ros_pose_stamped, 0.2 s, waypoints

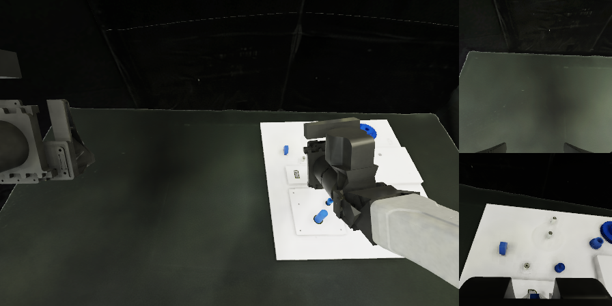R 414 -212 48, 79 -5 -61, 3 -99 13, 10. L 330 253 234, 75 0 -67, 1 -100 1, 73. Camera 136 -12 539, 56 1 -83, 0 -100 -2
right_pose: {position: {x: 0.4139, y: -0.2116, z: 0.0482}, orientation: {x: 0.895, y: 0.045, z: 0.441, w: 0.052}}
right_gripper: {position: 0.0096}
left_pose: {position: {x: 0.3303, y: 0.2529, z: 0.2340}, orientation: {x: 0.913, y: 0.006, z: 0.408, w: 0.002}}
left_gripper: {position: 0.0727}

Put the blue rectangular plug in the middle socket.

right_pose: {position: {x: 0.4129, y: -0.2115, z: 0.0501}, orientation: {x: 0.895, y: 0.045, z: 0.441, w: 0.051}}
right_gripper: {position: 0.0000}
left_pose: {position: {x: 0.3303, y: 0.2530, z: 0.2338}, orientation: {x: 0.913, y: 0.006, z: 0.408, w: 0.002}}
